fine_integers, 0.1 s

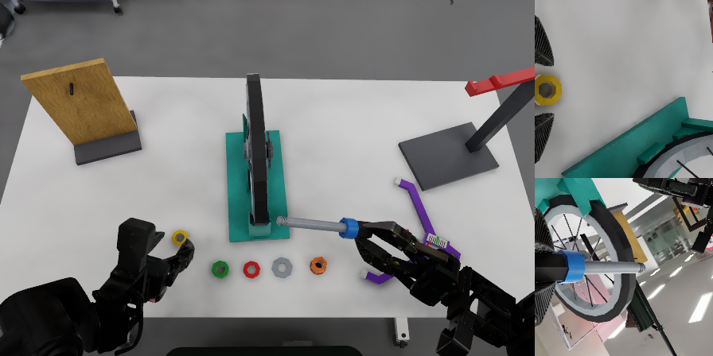R 375 -157 174, 53 85 7, 36 -30 88, 28. L 394 199 48, 69 -17 -71, -24 -97 0, 47. Camera 154 26 861, 43 -2 -90, 1 -100 3
37538,-15691,17448,10453,18232,22609,2789,39362,19880,4775,27979,-3467,11607,4668

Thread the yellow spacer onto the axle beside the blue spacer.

37539,-15692,17447,10453,18240,22603,0,40625,19519,2266,27977,-3460,11600,4798
